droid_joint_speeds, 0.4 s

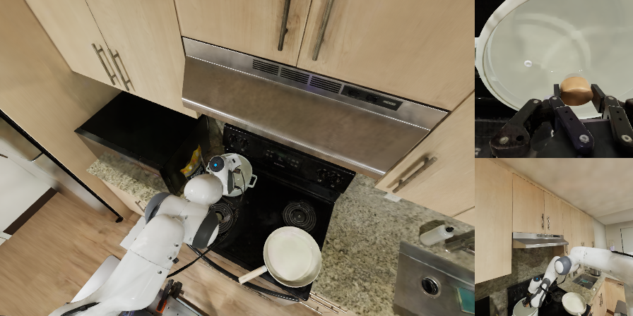R joints 3 83 7 -64 -30 176 23, 790 137 152, 48 9 -87, -17 99 1, 45. Camera 189 -227 1279, 50 27 -82, 47 -88 0

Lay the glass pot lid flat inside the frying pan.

[-0.01, 0.00, 0.01, 0.01, -0.05, -0.01, 0.04, 0.95]
